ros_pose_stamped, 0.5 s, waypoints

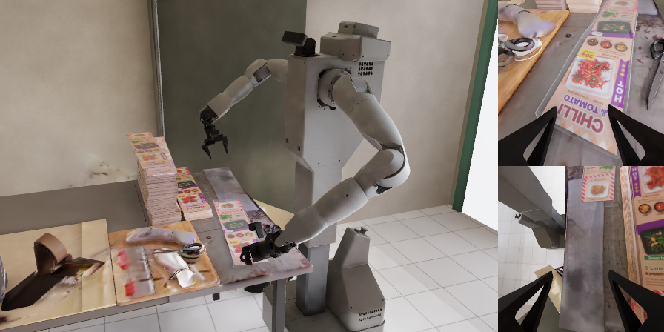R 362 -421 166, -15 53 -84, 98 -3 -20, 88. L 473 357 24, 23 -76 -61, -97 -24 -6, 80. Camera 981 1690 899, -33 -88 -34, -94 35 0
right_pose: {position: {x: 0.3616, y: -0.4213, z: 0.1662}, orientation: {x: -0.706, y: -0.647, z: -0.128, w: 0.256}}
right_gripper: {position: 0.0884}
left_pose: {position: {x: 0.4730, y: 0.3572, z: 0.0243}, orientation: {x: 0.700, y: -0.563, z: 0.362, w: 0.249}}
left_gripper: {position: 0.0798}

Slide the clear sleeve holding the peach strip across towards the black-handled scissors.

right_pose: {position: {x: 0.3616, y: -0.4212, z: 0.1661}, orientation: {x: -0.706, y: -0.648, z: -0.127, w: 0.256}}
right_gripper: {position: 0.0900}
left_pose: {position: {x: 0.4726, y: 0.4098, z: 0.0149}, orientation: {x: 0.699, y: -0.568, z: 0.354, w: 0.251}}
